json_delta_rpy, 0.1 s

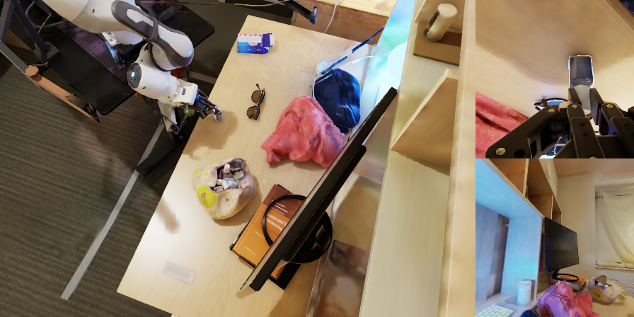R 503 -37 57, 33 55 -77, -89 46 -6, 16. Camera 1074 -530 1138, -31 33 -89, 74 67 -1

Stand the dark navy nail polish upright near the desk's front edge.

{"arm": {"grip": 0.44}}
